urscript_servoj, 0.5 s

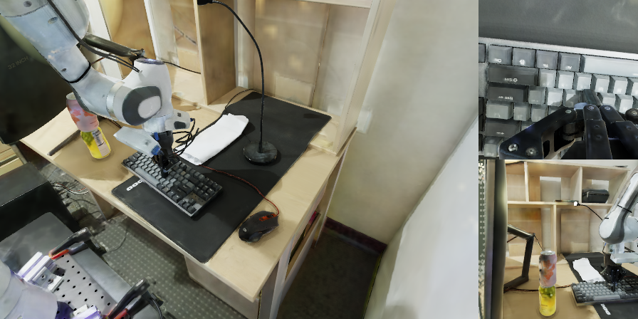R joints 2 18 6 -138 -2 149 8, 460 70 43, -13 0 -99, 0 100 0, 0. Camera 105 -478 624, 61 44 -65, 58 -81 -1
servoj([0.0281, 0.3139, 0.1088, -2.4058, -0.0293, 2.6063, 0.1347])
rq_move(255)

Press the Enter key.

servoj([-0.0231, 0.2597, 0.0735, -2.4335, -0.0178, 2.5777, 0.0401])
